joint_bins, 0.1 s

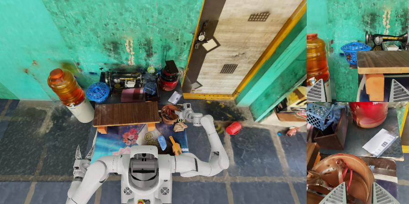R joints -54 -56 12 -122 104 -68 -38, 514 -280 199, 58 23 -78, 18 -97 -16, 43. L joints 139 31 -18 -106 -44 -53 -9, 203 467 197, 98 3 -21, 3 -100 0, 108. Camera -163 -19 1507, 51 -3 -86, -1 -100 3

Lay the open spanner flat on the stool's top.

141 120 118 133 114 121 153 85 128 128 128 128 128 128 128 234
